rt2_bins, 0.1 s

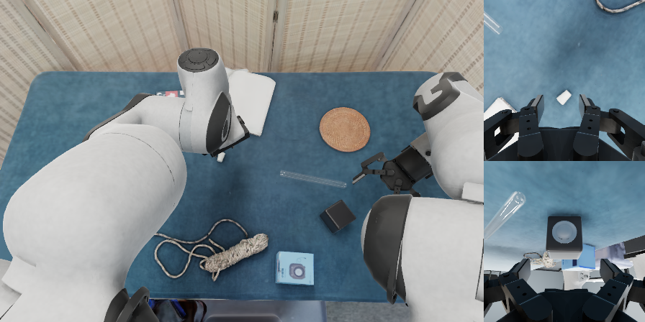R 456 -304 102, -47 68 -57, -82 -57 0, 85. L 570 69 118, -4 -6 -100, -54 84 -3, 44. Camera 230 -7 857, 38 3 -92, 5 -100 -1

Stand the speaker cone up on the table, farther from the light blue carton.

0 127 129 126 128 128 128 0 130 129 128 128 128 126 122
